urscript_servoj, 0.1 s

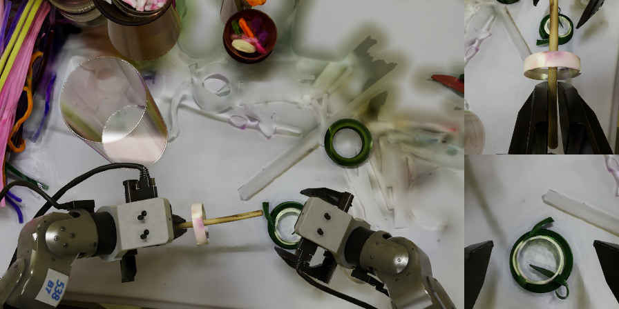R joints -5 -44 19 -26 13 32 40, 205 -88 55, 29 66 -69, 91 -41 -1, 81. L joints -14 53 -8 -43 -16 52 -58, 193 66 124, 12 -74 -66, -99 -17 2, 7. Camera 166 15 864, 16 -2 -99, 2 -100 2
servoj([-0.0791, -0.7636, 0.3347, -0.4465, 0.2245, 0.5570, 0.7001]) # right
rq_move(1) # right
servoj([-0.2484, 0.9239, -0.1366, -0.7516, -0.2859, 0.9026, -1.0197]) # left
rq_move(232) # left

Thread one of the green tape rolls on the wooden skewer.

servoj([-0.0635, -0.7451, 0.3608, -0.3674, 0.1943, 0.4686, 0.6978]) # right
rq_move(255) # left
